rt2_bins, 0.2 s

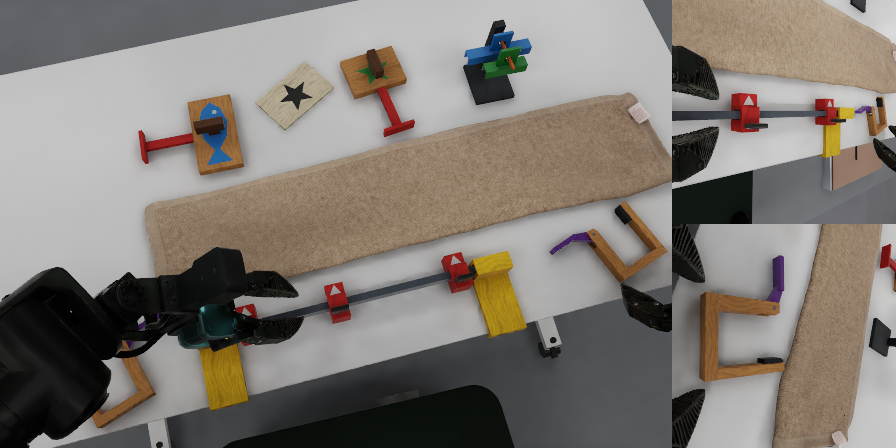R 311 -433 3, 67 22 -71, 32 -95 0, 95. L 349 66 61, 0 -71 -70, -100 -2 1, 29. Camera 170 50 856, 33 -8 -94, -23 -97 0

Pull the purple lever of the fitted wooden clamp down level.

0 128 128 128 128 129 128 108 128 128 128 128 128 128 173
